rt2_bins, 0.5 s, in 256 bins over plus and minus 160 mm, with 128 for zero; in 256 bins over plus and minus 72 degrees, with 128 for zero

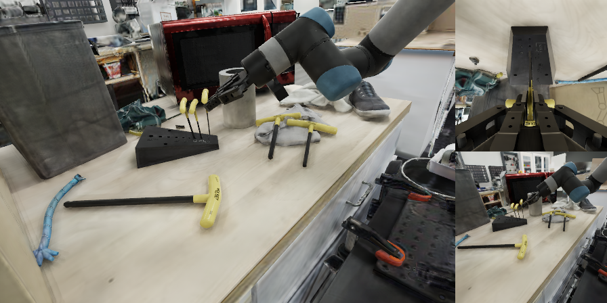R 653 191 114, 56 64 -52, -75 66 1, 6. Camera 208 572 303, 64 -60 -49, -71 -70 -8

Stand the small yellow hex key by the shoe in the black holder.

0 129 129 123 128 128 128 254
